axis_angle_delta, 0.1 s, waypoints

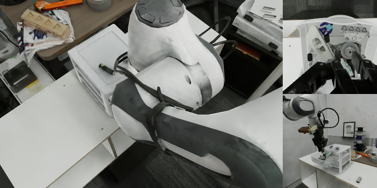R 539 -61 192, 11 -3 -99, 2 100 -3, 28. Camera 315 141 786, 35 -30 -89, -65 -76 0

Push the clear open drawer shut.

position: -6.0 -0.2 0.3; rotation: 0.02 -1.00 0.08 3.7; gripper: 2.8
